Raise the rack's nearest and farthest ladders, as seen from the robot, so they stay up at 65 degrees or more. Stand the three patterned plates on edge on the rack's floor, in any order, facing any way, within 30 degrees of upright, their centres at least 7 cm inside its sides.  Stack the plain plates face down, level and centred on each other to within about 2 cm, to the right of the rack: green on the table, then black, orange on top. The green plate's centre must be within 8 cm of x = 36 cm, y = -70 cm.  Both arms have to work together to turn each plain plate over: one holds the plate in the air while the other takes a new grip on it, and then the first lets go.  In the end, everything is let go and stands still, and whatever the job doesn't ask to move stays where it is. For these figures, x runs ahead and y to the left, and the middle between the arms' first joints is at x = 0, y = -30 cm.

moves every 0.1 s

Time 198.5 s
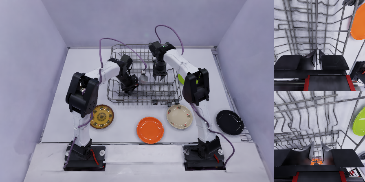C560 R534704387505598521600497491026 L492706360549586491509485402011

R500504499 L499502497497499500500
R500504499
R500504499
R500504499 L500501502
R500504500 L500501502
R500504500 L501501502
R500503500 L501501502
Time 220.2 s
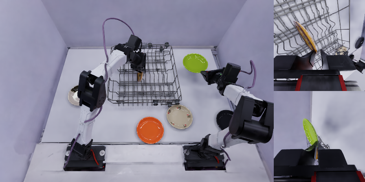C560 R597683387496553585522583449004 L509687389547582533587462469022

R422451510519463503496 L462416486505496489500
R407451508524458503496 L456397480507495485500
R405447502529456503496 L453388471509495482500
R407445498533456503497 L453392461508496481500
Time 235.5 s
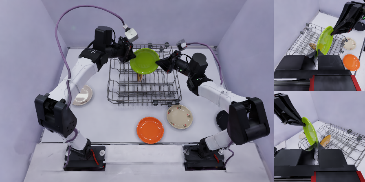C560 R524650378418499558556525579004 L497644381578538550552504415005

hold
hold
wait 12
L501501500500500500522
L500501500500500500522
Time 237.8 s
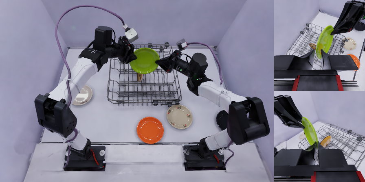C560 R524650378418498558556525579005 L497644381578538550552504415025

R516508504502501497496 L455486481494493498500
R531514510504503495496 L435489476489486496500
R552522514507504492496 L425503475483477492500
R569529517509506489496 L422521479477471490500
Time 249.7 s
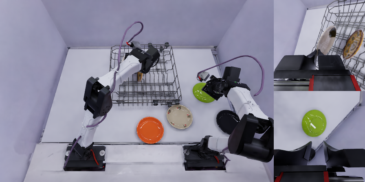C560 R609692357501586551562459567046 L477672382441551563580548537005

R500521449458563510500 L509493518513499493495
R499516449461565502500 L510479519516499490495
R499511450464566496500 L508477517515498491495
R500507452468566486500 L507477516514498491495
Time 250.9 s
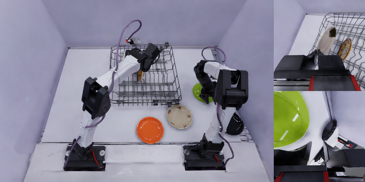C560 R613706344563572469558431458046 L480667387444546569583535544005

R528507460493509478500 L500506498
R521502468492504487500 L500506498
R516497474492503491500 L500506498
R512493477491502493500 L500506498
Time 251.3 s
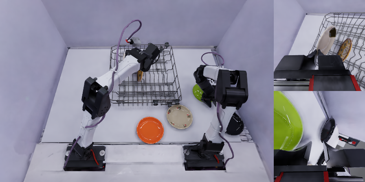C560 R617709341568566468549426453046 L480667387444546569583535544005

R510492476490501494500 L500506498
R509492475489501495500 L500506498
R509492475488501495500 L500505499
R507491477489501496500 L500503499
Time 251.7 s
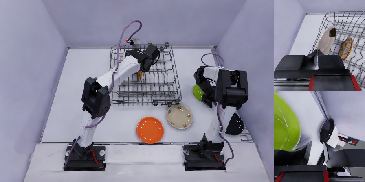C560 R618709340570563466546424453046 L480668387443546568582536544005

R505491481490501497500 L500502500
R502493485492500499500 L500502500
R500495490494500500500 L500502500
R499497494496500501500 L500502499
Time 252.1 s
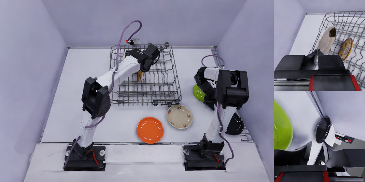C560 R619707336571559462544420458046 L480668387443546568582536544005

R499499497 L501502499
L500502500
hold
R500502501
hold
R499502501
R499501502
R499501502
R499501502
R499501502
R499501502
R499501502
R499501502
R499501502
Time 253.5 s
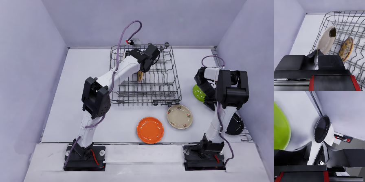C560 R619707335571559461544420460046 L480668386443546568582537543005

R500511505502499500480 L498504504503493504495
R501520509503497500480 L496506509507486508495
R506520506503497499486 L495513508507487509495
R511515500503497497500 L491519502505490509495
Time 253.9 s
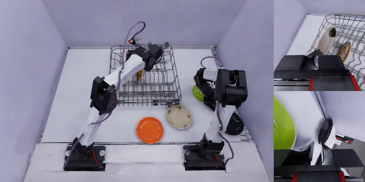C560 R619712336571560463545421459026 L481672390437542565578538550005

R514508493502498497500 L491522494502494505495
R517504489502499497500 L499518498505496500495
R517500490502499496500 L505518503507497498495
R516497492503499496500 L509520505507498498495
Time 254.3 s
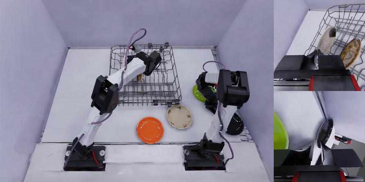C560 R623714332571558461545419463026 L480680388434542563575540552005

R512497497505500497500 L511521505505499496495
R510498499506500497500 L513524505504500494495
R505499498505501499500 L508524504502500494495
R501500496504502500500 L504523502500501494495
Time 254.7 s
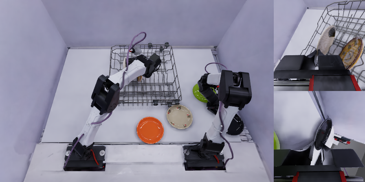C560 R625714330572557460545418464026 L480685389435542563576539553005

R499500498504502501500 L498514499500500495495
R499500499505502500500 L493508496500499496495
R499500499505502500500 L496507497500499496495
R499500499505502500500 L497506497499499497495
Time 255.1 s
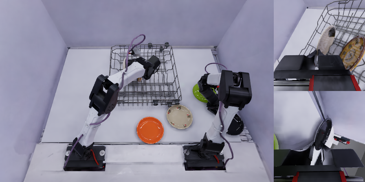C560 R625714329572557460545418464026 L480686388435542564576537553005

R499500500505502501500 L498506498498500498495
R499500500505502501500 L498506498498500498495
R499500501505502501500 L498506498498500498495
R499500501504502500500 L498506498498500498495
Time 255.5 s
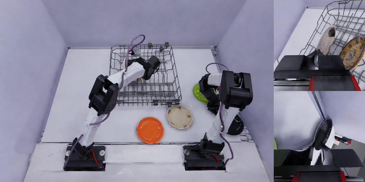C560 R625714329571558461545419461026 L480686388436542564577536553005

L498506499498500498495
L499505499497500498495
L499505499497500498495
L499505499
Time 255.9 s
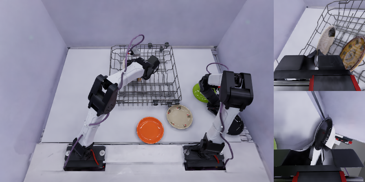C560 R625714329571559461545420460026 L479686388436542564577535554005

L499504499
L499504499
L500504499
L500505499
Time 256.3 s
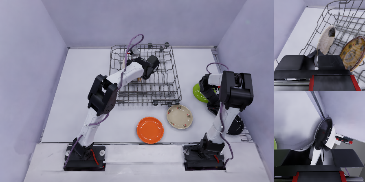C560 R625714329571559461544420459026 L479686388436543564577534554005

R500500501500500500474 L500505499
R500500501500500500474 L500505499
R501499500499499500485 L500505499
R502497499497498499500 L500505499
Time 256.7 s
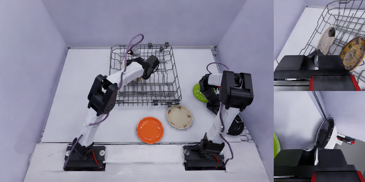C560 R624715330570560462544421457004 L479686388436543564577534554005

R502496499497498499500 L500505499
R502496499497498499500 L500505499
R502497498497498499496 L500505499
R502497498497498499496 L500505499
R502497498497498499496 L500505499
R502497498497499499496 L500505499
R502497498 L500505499
R502497498 L500505499
R502498499 L500505499
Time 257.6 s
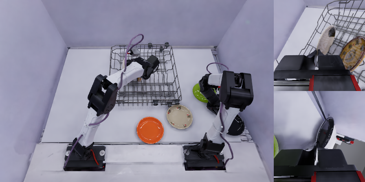C560 R625715329570560461544421458004 L479686388436543564577534554005

L500505499
L500505499
L500504499
L500505499
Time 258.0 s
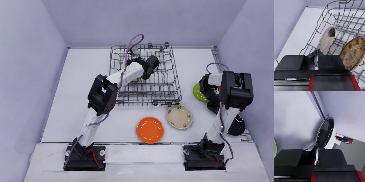C560 R625714329571559461544420459004 L479686388436543564577534554005

L500505499
L500504499
L500504499
L500505499
L500505499
L500504499
L500505499
R500490500500499500496 L500505499498500500517
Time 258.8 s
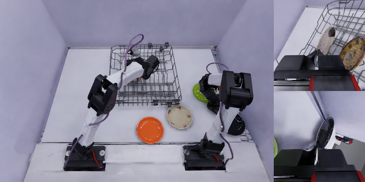C560 R625714329571559461544420459004 L479686388436543564577534554006

R501480500499499499496 L500504499498500500517
R499472500498497499496 L505499494498500501515
R497466501499495498496 L509490490
R491466503501493499496 L514481487499500501500
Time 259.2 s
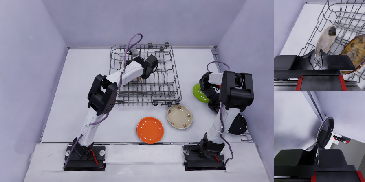C560 R625711329571557459544419462004 L478688387437547561577536553021

R486467505502491499496 L519475486500500498500
R481470508503489500496 L522466484494503491500
R478473508503488501496 L521462481488505485500
R472471507503486501496 L518453477480510474500
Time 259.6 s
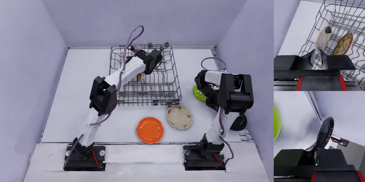C560 R619703331576557469548419467004 L486677384446558560583527549021

R467470506504484502496 L515446472474516467500
R454464502504478503496 L502444462470522462500
R445459498504473504496 L490438454470525459500
R437455487503467506496 L486447447472530457500
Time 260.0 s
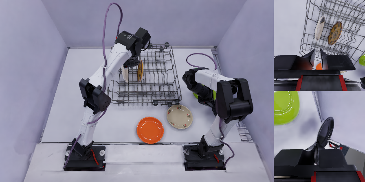C560 R604692335580559494556421477004 L485663378482587546595503532021

R434455476501463507496 L492451447477533453500
R436457465498458507496 L505463451485538451500
R440460458495453507496 L517471460492540448500
R447467462493449504496 L525476471502541446500
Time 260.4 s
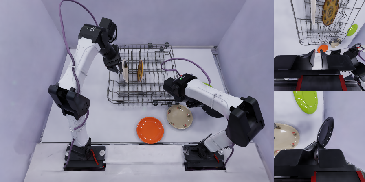C560 R584678331572562531566425499004 L477655365525593526594470516021

R452471468492447502496 L528473479510539445500
R454476481492446497496 L524469483517534448500
R451479492493444494496 L519463485523529452500
R441476506498444490496 L514462487524523461500
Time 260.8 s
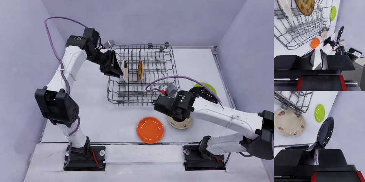C560 R565668323541565564550425545004 L480654357573567513568427493021

R430470517503443489496 L512463489523519468500
R418464522509444489496 L512469493519514478500
R410459523513444490496 L510476496514510486500
R405461521516448493496 L508482498510507491500
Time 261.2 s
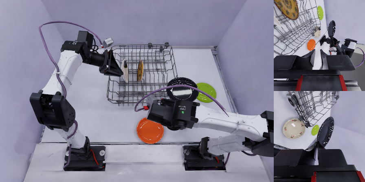C560 R548662326513561578512421560004 L481649355585551512552417478021

R402464519518451495496 L507484498508505494500
R409467518518458500496 L506486498507504495500
R416471517518463502496 L505487498506504496500
R432486512513470501496 L504488498506503497500
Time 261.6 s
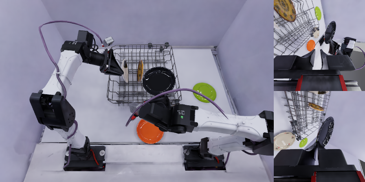C560 R523653331481549585478414545004 L482648355588547511548416474021

R443498506508474500496 L503490498504502498500
R457501502504481503496 L502492499503501499500
R469500500502487506496 L501494500
R478497499501491508496 L501496501
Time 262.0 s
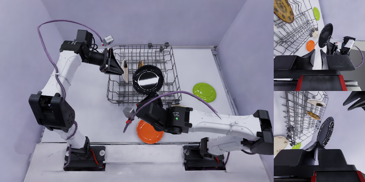C560 R515654333472547583466414537004 L483646355589545512546416471021

R482497498500494509496 L500498501
R484499498499495509496
R485499498499496510496
R486499498499496509496
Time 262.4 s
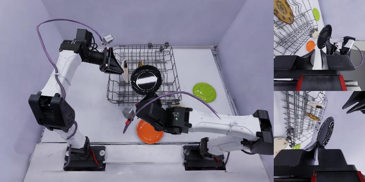C560 R513655333469547582466414537004 L483645355589545512546416470021

R489497499500497509496
R491494499500498508496
R494493500501499507496
R497492500501500505496
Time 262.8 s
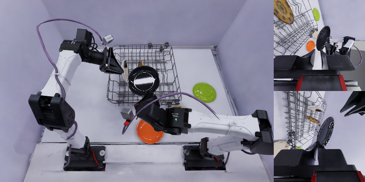C560 R511655333464546581469412536004 L483645355589545512546417470021

R499494500501501503496
R501496500
R502497500
R502497500
R502497500
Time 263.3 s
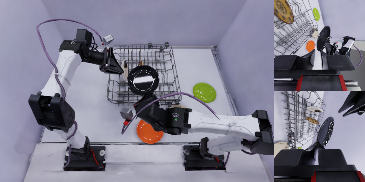C560 R510655332464545581470412536004 L483645355589545512546416470021

R502497500
R502497500
R502497501
R502498501
R502498501
R502498501
R501498500
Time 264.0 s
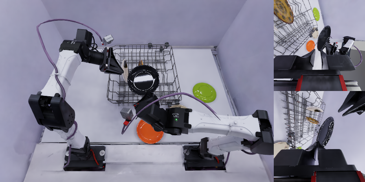C560 R511654332464545582471411536004 L483645355589545512546416471021

hold
hold
R500498500
R499498500
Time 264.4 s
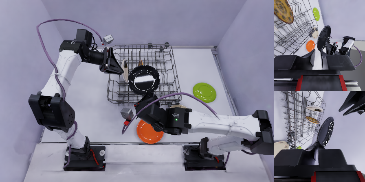C560 R511654332465545582470412536004 L483645355589545512546416471021

R499498500
hold
hold
hold
hold
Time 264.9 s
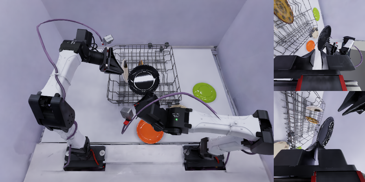C560 R511654332464545582471411536004 L483645355589545512546416471021

L509506499502502500518
L518510498503504501518
L526515497505506501513
L529518497504507501500
